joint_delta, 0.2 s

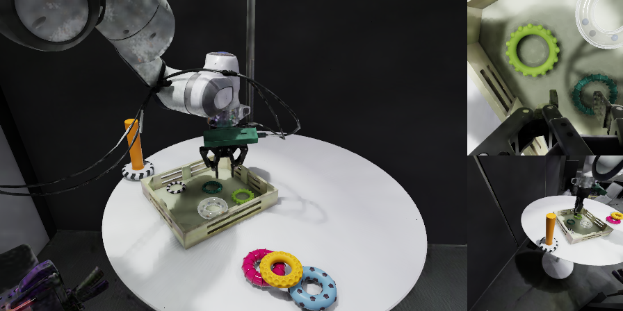R joints -9 45 18 -94 -17 137 -36, 685 84 69, 2 1 -100, -81 59 0, 41. Camera 183 -475 548, 61 63 -49, 72 -70 -1

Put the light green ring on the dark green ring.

R486482491479512500529493
